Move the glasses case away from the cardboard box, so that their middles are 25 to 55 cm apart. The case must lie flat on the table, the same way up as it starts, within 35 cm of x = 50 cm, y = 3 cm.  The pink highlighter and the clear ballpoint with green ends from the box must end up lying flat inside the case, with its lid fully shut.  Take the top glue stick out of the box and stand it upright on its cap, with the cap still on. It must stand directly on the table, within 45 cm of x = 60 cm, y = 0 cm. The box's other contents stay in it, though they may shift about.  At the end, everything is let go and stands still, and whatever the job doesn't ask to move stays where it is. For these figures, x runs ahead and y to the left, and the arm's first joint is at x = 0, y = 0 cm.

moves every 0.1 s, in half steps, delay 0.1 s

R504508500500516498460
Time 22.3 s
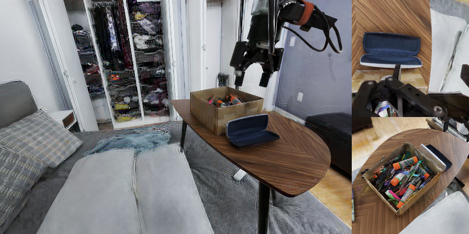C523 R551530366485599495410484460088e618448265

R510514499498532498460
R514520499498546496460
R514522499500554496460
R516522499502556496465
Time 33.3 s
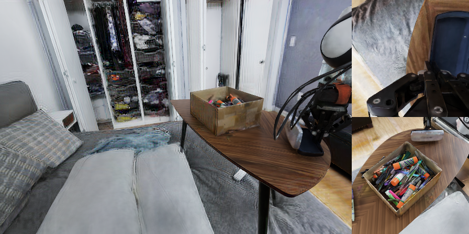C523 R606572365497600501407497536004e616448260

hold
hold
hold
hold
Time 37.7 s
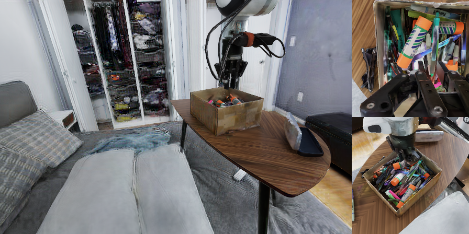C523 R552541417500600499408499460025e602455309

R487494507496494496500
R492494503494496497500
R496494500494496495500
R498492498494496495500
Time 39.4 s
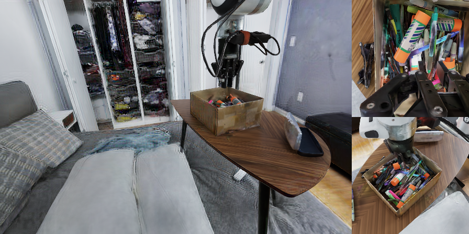C523 R550540418501600497410500457025e600458313

R484542481477502490500
R479550486477504488500
R481554492483504491500
R486552497492502495500
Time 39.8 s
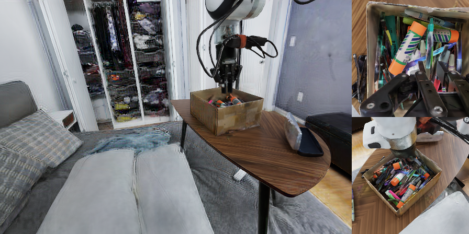C523 R549546414506599486410499457025e599460317

R492544499
R496534496
R494526498
R494520498
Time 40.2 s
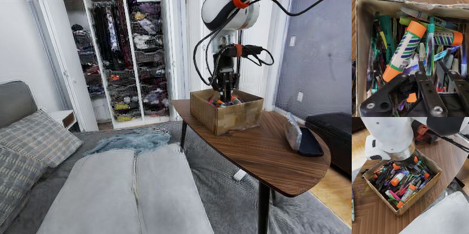C523 R549552413507598482410499457025e597463321

R494522498
R494524498506502500500
R494526498506502500500
R496528498506502500500
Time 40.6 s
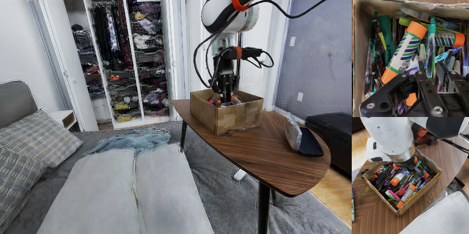C523 R549554413508598481410499457025e597464321

R496524498506502500500
R494520500506504500500
R494514500506504500500
R494510502506502500500
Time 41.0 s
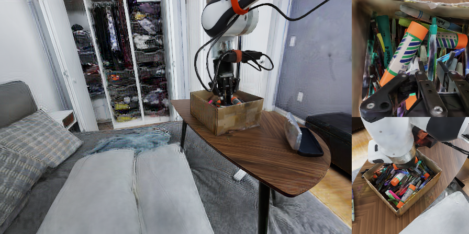C523 R549556412508598481410499457025e597464321

R494508502506502500500
R494508502506502500500
R496508500
R500504498
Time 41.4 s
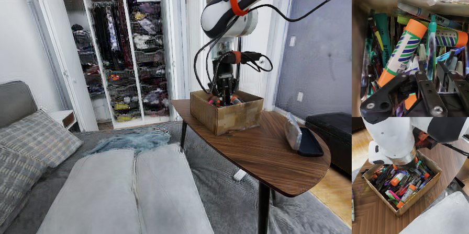C523 R548557413508598482410499457025e597464321

hold
R506496500
R506494498
R504494498
